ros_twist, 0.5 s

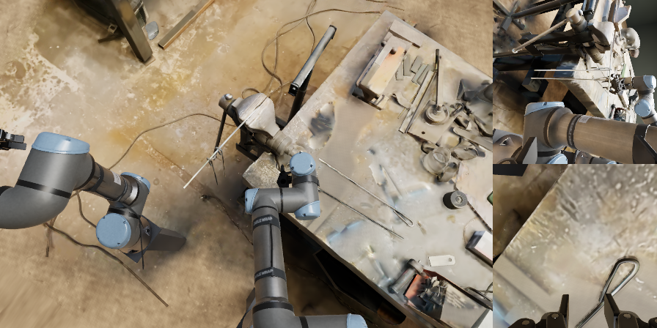R 515 -190 82, 5 -28 -96, 81 58 -12, 37. L 91 613 390, 48 -72 -50, 23 -45 86, 88. Camera 195 -110 1311, 22 15 -96, 56 -83 0

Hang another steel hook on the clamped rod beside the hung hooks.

right_twist: {linear: {x: 0.051, y: -0.057, z: -0.017}, angular: {x: 0.40, y: -0.05, z: -0.85}}
right_gripper: {position: 0.036}
left_twist: {linear: {x: 0.000, y: 0.000, z: 0.000}, angular: {x: 0.00, y: 0.00, z: 0.00}}
left_gripper: {position: 0.088}
